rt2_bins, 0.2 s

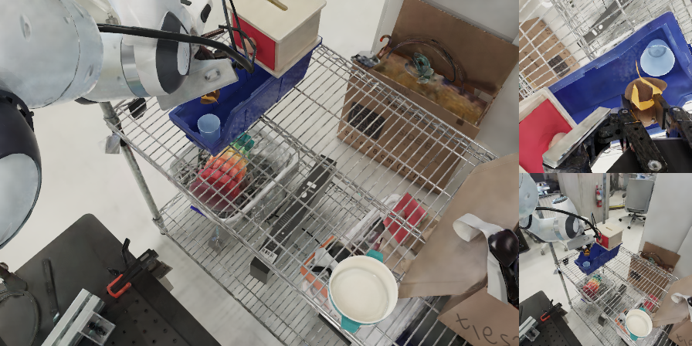R 648 294 176, 32 2 -95, -85 46 -28, 29. Camera 285 -218 925, 34 35 -87, 71 -70 0

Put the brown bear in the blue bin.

0 138 129 105 128 129 128 254
